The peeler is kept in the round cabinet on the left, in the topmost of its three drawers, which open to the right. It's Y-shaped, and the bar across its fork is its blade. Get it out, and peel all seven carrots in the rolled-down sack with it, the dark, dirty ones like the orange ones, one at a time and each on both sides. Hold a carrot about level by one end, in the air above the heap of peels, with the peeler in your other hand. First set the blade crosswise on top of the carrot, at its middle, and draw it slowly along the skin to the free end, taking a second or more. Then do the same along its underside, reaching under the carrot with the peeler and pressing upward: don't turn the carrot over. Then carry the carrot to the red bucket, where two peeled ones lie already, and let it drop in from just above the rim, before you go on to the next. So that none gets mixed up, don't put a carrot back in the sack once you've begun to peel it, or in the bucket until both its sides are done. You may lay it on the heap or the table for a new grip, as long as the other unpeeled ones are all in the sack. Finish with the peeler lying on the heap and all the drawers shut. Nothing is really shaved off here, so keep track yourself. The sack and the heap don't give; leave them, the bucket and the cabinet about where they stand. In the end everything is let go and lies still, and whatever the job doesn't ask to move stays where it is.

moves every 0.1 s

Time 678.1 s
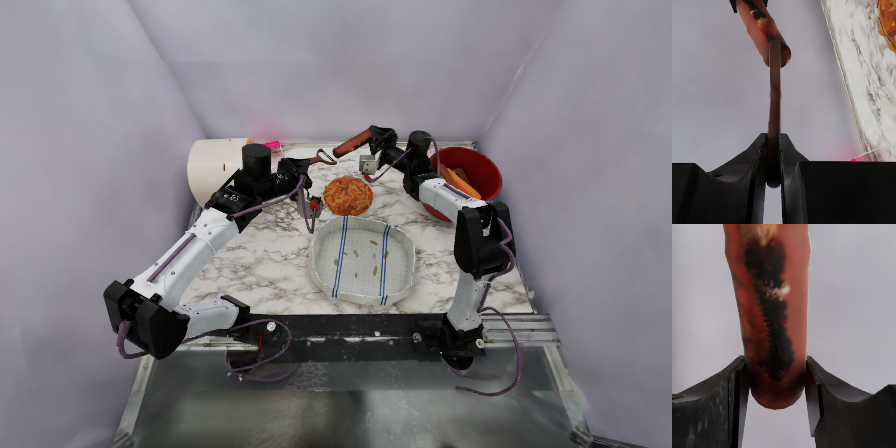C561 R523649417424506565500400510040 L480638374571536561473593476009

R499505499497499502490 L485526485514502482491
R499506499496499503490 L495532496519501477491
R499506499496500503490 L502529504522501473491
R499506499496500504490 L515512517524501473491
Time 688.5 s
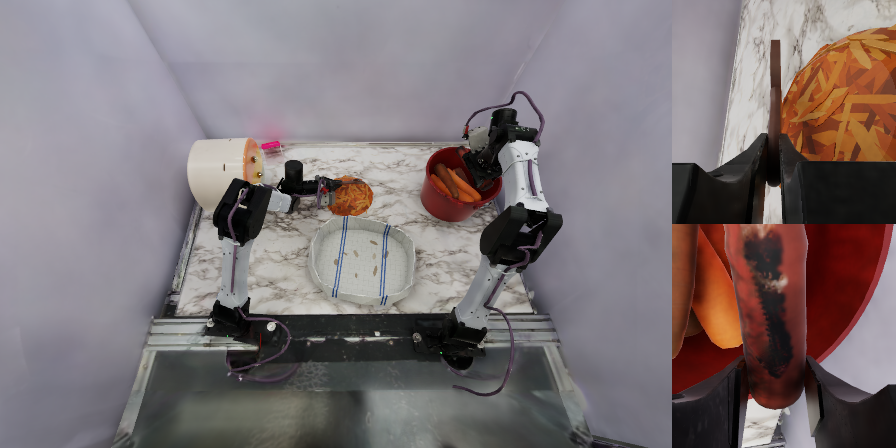C561 R615670388522590539590466528040 L504695404596517523502576435009

R500500507502503502490 L499505499496500501491
R500500507503503502490
R499501505502502501490
R499501503
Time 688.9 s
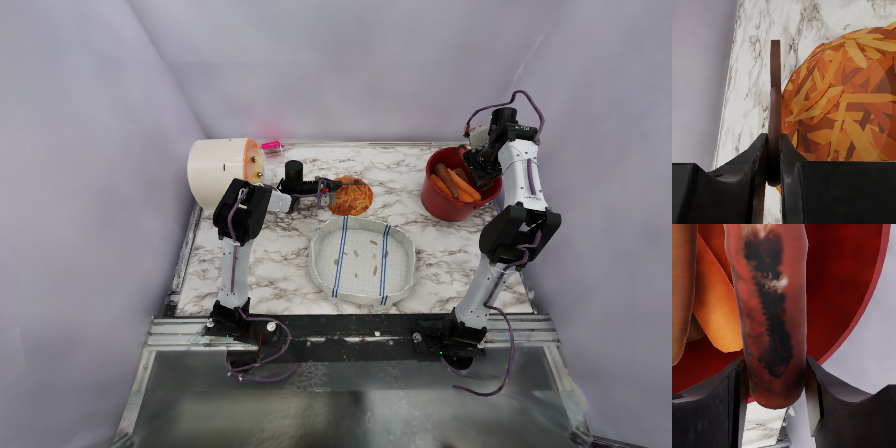C561 R615670389522590539591467525040 L504695404596518522501575434009

R499500503
R500500503
R500500503
R500500503
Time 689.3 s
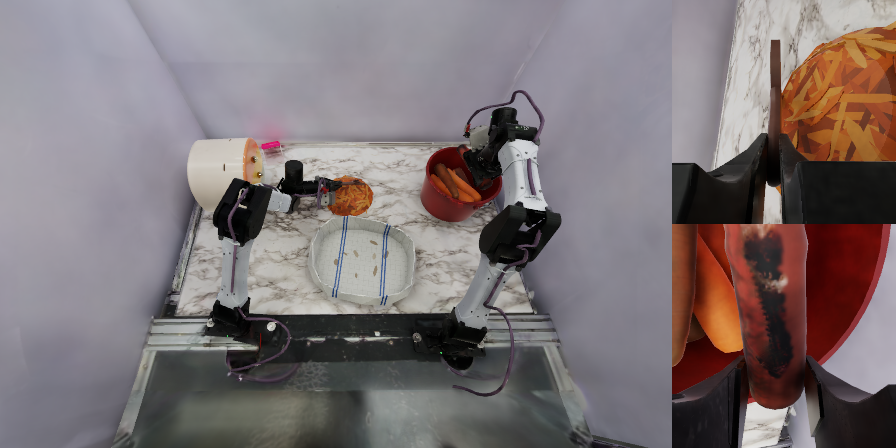C561 R615670389522590539591467524040 L504695404596518522501575434009

R500500503
R500500502
hold
hold
